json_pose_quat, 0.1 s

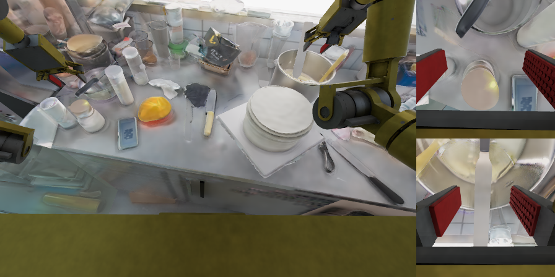R 697 -403 291, 46 -6 -89, 14 99 1, 55. L 593 492 193, 32 3 -95, 24 -97 5, 81. Base. Head 0 57. Camera 60 0 657, 54 -2 -84, 0 -100 3
{"right": {"position": [0.697, -0.403, 0.291], "rotation": [0.238, 0.068, 0.969, -0.014], "gripper": 0.055}, "left": {"position": [0.593, 0.492, 0.193], "rotation": [0.003, 0.979, 0.121, 0.163], "gripper": 0.081}, "base": [0.000, 0.000, 0.000], "head": [0.000, 0.999]}

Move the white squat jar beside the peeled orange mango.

{"right": {"position": [0.665, -0.396, 0.312], "rotation": [0.238, 0.063, 0.969, -0.014]}, "left": {"position": [0.544, 0.477, 0.183], "rotation": [-0.016, 0.965, 0.231, 0.119], "gripper": 0.083}}
